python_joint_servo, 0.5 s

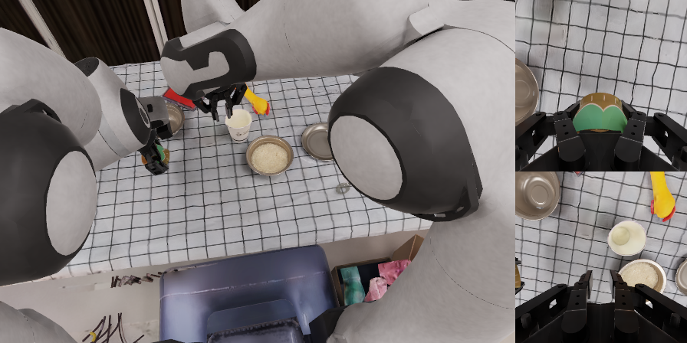R joints 20 14 4 -116 -1 130 -30, 538 -9 183, -1 0 -100, 17 -99 0, 24. L joints -45 10 36 -141 -31 149 55, 483 163 99, 4 -17 -98, -99 -12 -2, 44. Camera -7 -3 819, 49 -9 -87, -17 -98 0
right.servo_j([0.356, 0.240, 0.065, -2.026, -0.018, 2.264, -0.526])
right.gripper.move(0.024)
left.servo_j([-0.793, 0.177, 0.634, -2.460, -0.548, 2.606, 0.967])
left.gripper.move(0.044)

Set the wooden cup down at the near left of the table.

left.servo_j([-1.085, 0.336, 0.915, -2.478, 0.248, 2.564, 0.289])
left.gripper.move(0.004)
